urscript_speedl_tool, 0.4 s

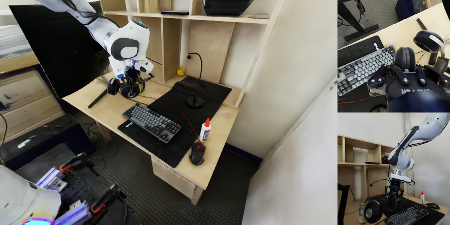R -220 387 648, -33 93 15, -42 -28 86, 55. Camera 555, 0 65 76, 100 1 0

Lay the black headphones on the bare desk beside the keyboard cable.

speedl(in_tool([0.086, 0.043, 0.061, -0.08, 0.01, 0.13]), a=5)
rq_move(211)
